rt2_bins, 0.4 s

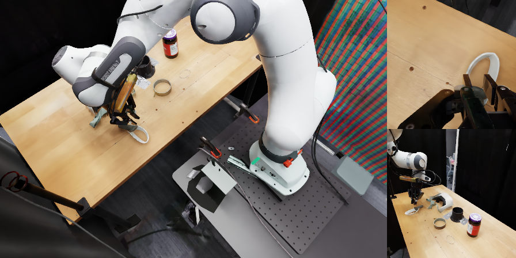R 415 310 94, -31 -26 -91, -54 84 -6, 23. Camera -88 427 913, 36 -29 -89, -64 -77 -1

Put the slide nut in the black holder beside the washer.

0 100 105 128 126 133 128 188
